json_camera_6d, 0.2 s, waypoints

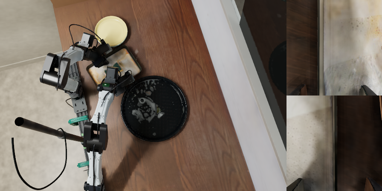R -122 -63 1484, 22 -13 97, 52 85 -1, 47. L -213 -198 1512, 52 10 85, 52 76 -40, 45. Camera 1458, 0 -21 -98
{"right": {"position": [-0.122, -0.063, 1.484], "rotation": [0.824, -0.505, -0.257, 0.521, 0.854, -0.008], "gripper": 0.047}, "left": {"position": [-0.213, -0.198, 1.512], "rotation": [0.683, -0.645, -0.342, 0.516, 0.758, -0.398], "gripper": 0.045}}

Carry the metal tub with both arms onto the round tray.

{"right": {"position": [-0.118, -0.067, 1.475], "rotation": [0.821, -0.500, -0.274, 0.522, 0.853, 0.007], "gripper": 0.046}, "left": {"position": [-0.213, -0.214, 1.505], "rotation": [0.679, -0.631, -0.374, 0.523, 0.774, -0.356], "gripper": 0.046}}
